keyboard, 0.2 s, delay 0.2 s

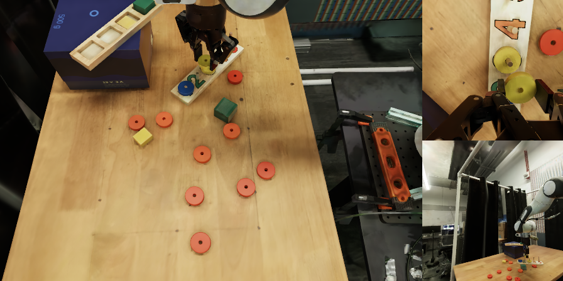R -8 487 446, -1 100 2, 79 2 -61, 36. Camera 554, 0 89 45, 100 0 0

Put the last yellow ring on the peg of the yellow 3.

> f5 x36
